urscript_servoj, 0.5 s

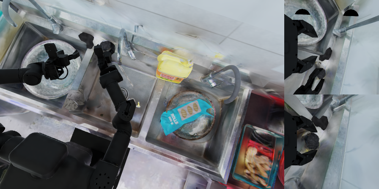R joints -60 -2 74 -49 -63 14 -17, 694 128 36, 76 43 -49, 50 -87 0, 83. L joints -109 64 -128 -122 127 -10 65, 545 291 113, 63 24 -74, 36 -93 0, 85. Camera 318 -288 1087, 12 4 -99, 34 -94 0
servoj([-1.0429, -0.0360, 1.2838, -0.8555, -1.1052, 0.2502, -0.2881]) # right
rq_move(58) # right
servoj([-1.9000, 1.1130, -2.2425, -2.1312, 2.2163, -0.1767, 1.1398]) # left
rq_move(55) # left

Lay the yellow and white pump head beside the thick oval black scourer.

servoj([-0.9777, -0.3147, 1.2261, -1.4802, -1.2923, 0.4923, -0.6833]) # right
rq_move(74) # right
rq_move(54) # left
